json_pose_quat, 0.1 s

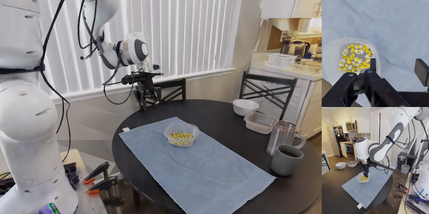R 475 218 199, 9 -23 -97, -52 82 -24, 58. Camera 48 -506 579, 51 76 -41, 83 -56 0
{"arm": {"position": [0.475, 0.218, 0.199], "rotation": [0.012, -0.276, 0.953, -0.122], "gripper": 0.058}}

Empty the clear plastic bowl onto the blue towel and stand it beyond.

{"arm": {"position": [0.513, 0.232, 0.172], "rotation": [0.036, -0.294, 0.944, -0.146], "gripper": 0.051}}
